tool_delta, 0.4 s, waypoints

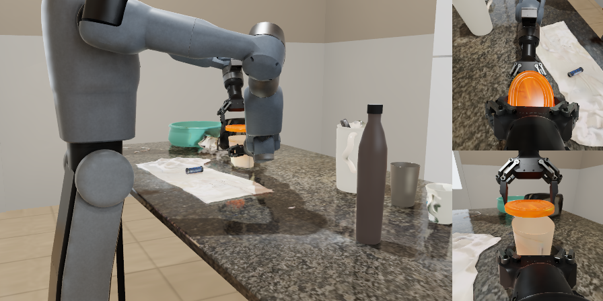R 58 290 1593, -16 31 94, 99 0 17, 80. L 46 206 1610, 9 84 -53, -98 0 -18, 97. Camera 331, 0 17 99, 100 0 0

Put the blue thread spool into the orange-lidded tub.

R501498485500500500523 L425566464500500500481
